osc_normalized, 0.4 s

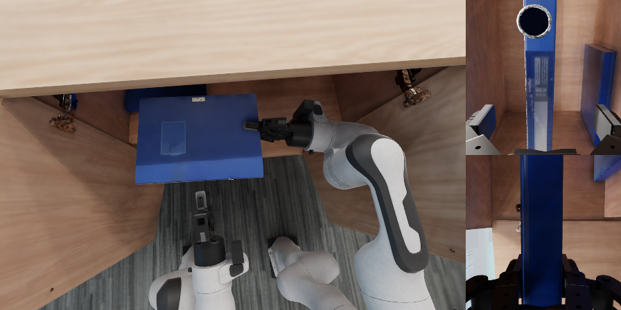R 510 -32 687, 18 98 0, 0 0 -100, 27. L 344 101 684, 100 7 0, 0 0 -100, 85. Camera 338 31 1148, 21 -2 -98, -7 -100 1

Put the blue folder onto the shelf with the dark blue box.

[-0.004, -0.002, 0.001, 0.001, 0.006, 0.001, 1.00, 0.253, 0.016, 0.009, 0.000, 0.000, 0.000, -0.99]
